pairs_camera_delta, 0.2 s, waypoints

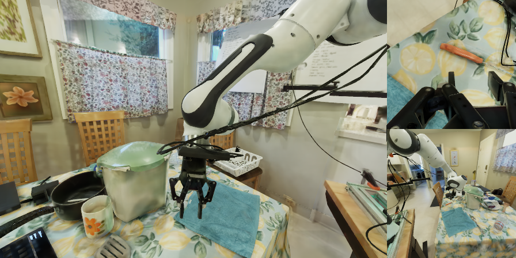R -8 238 429, -7 95 -30, -98 -12 -17, 44. Camera 481, 4 -96 -27

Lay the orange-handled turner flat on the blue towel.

position x=-7 y=+21 z=-16 rotation rx=+7.0 ry=-12.6 rz=+1.1 grip=+1
